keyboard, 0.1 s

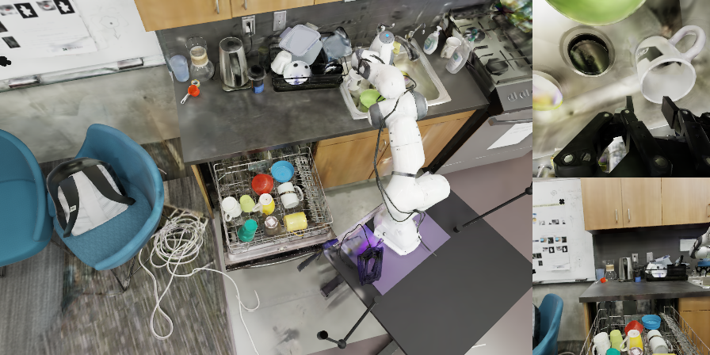R 555 1403 1386, 4 93 36, -98 -3 19, 41. Camera 1436, 0 89 45, 100 0 0

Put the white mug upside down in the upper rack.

> x1
